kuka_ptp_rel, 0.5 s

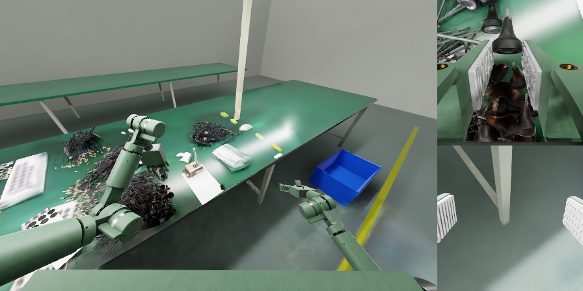R joints 111 -88 73 77 -8 -52 -157, 663 -428 -106, 73 -2 -68, -3 -100 -1, 85. L joints -134 -108 108 -82 4 122 -30, 595 297 67, 13 0 -99, 12 -99 1, 26. Torso joints 74. Base. Camera 110 1 648, 79 1 -62, 0 -100 0

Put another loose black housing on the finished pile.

L: PTP_REL {A1 3.38, A2 14.32, A3 8.49, A4 -20.10, A5 -20.35, A6 5.22, A7 -17.06}
L: GRIP(20.4)
SET_base({forward 0.0, left 0.0, turn_left -0.05})
